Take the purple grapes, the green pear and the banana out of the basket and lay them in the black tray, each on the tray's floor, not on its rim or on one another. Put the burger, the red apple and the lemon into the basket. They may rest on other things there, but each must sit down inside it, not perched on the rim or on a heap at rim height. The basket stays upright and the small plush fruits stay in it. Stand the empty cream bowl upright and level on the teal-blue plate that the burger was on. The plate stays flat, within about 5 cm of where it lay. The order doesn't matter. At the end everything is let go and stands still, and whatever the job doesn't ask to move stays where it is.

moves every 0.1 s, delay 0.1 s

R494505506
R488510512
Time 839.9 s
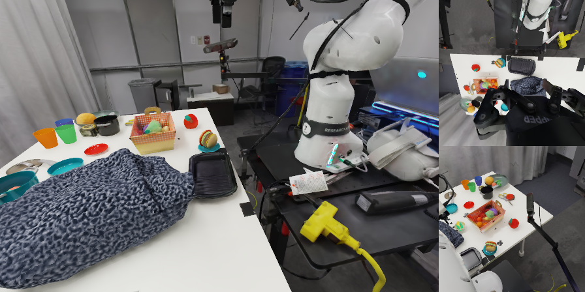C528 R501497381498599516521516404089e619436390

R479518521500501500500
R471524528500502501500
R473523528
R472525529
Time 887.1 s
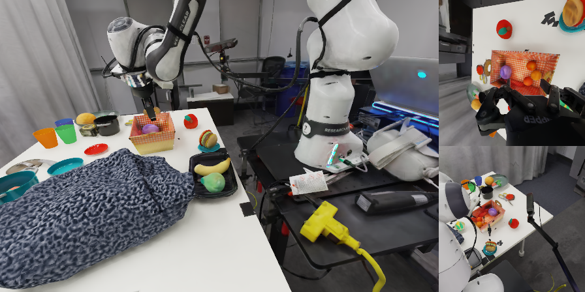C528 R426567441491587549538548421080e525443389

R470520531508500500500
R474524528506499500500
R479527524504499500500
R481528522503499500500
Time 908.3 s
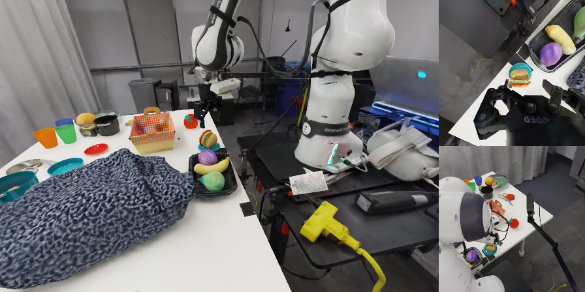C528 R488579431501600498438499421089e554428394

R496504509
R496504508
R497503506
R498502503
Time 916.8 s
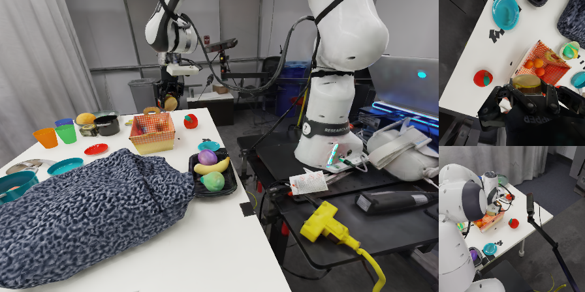C528 R440566459486599497434488426069e531440400

R456490522497506500490
R464493518497505499490
R464505518498505499490
R462516517498505499490
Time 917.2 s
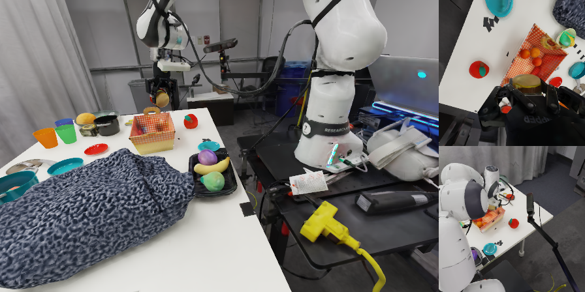C528 R430562464483598496433486427069e526445403

R459523517498505499490
R465535513498504498490
R472543509498503498490
R478549505498503498490
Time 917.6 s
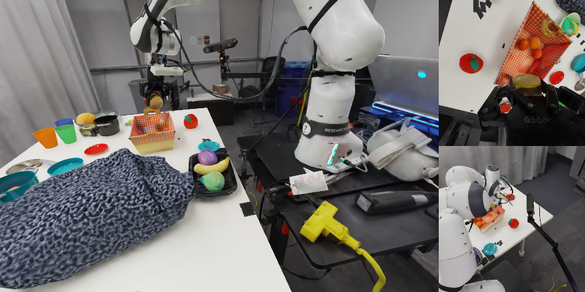C528 R422568468482598496431484429069e519452406

R483538504499503498490
R483538504
R483539503
R483542502
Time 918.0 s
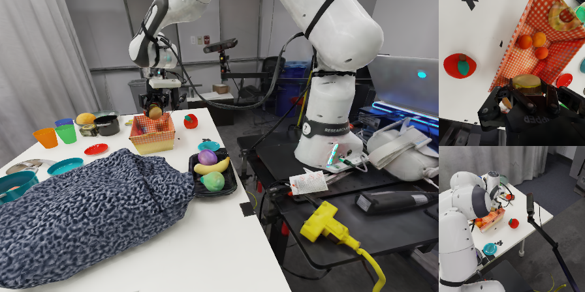C528 R419581468483598494431484430069e514461409

R486536502
R487533503
R487529503
R487525503
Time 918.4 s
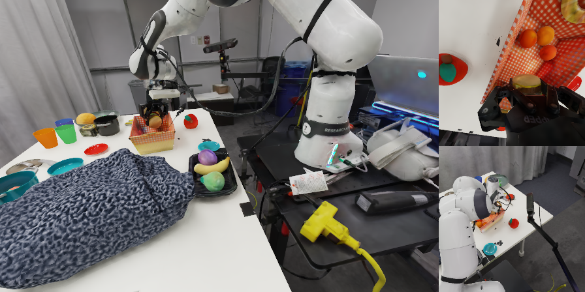C528 R417591467483598494430484430069e510467410

R488522503
R489519503
R490516503
R491514502
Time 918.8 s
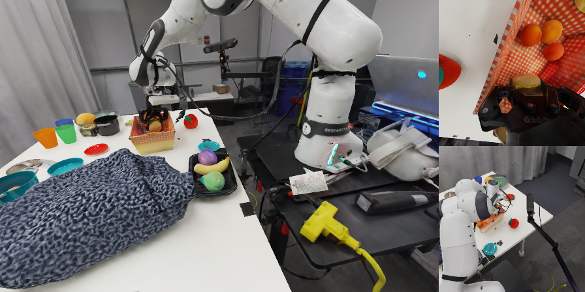C528 R415597467483598494430484430069e508472411

R491513502
R492513501
R492514501
R493511502
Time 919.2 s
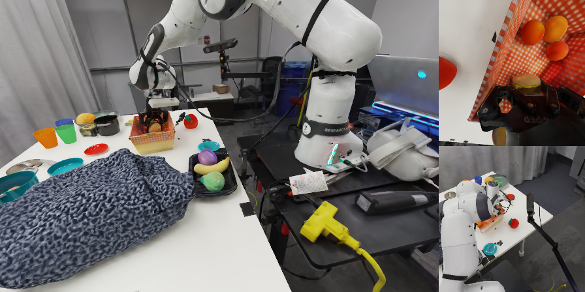C528 R415600467483598494430484430069e507474412

R493508502
R493505502
R494504502
R494504501
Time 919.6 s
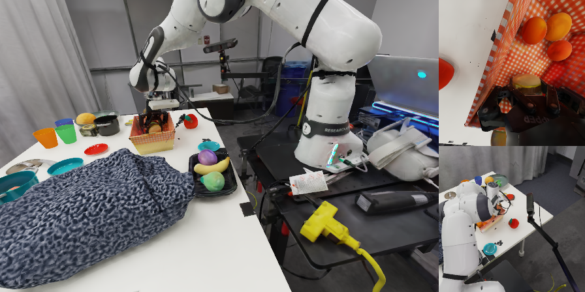C528 R414601467483598495430484430069e507475412

R495504501
R497503501
R499502501
hold
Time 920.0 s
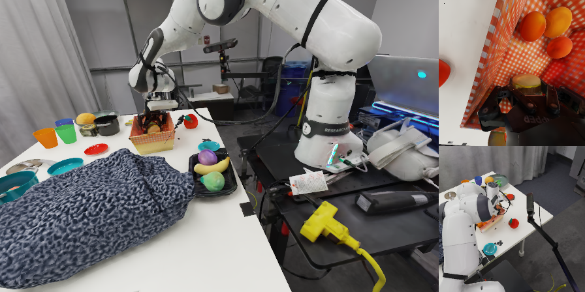C528 R412602468483598495429484431069e506477412

R502501500
R503501499
R503501499
R503501499500499499521
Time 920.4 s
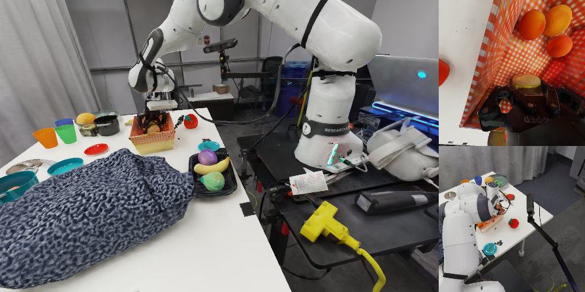C528 R412602468482598495429484431069e506477412

R503501499500499499521
R503501499500499499520
R502500499500499499514
R502498500
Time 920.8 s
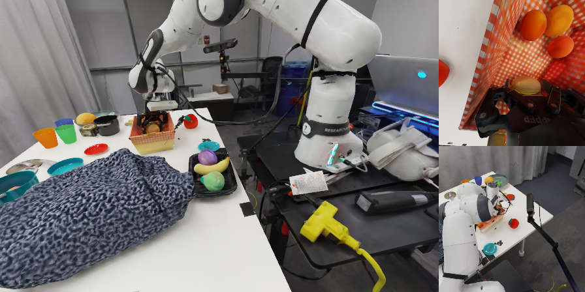C528 R412603468483598495429484431087e506477412

R501497500
R501497500
R500497499
R500497499
R500497499
R500498499
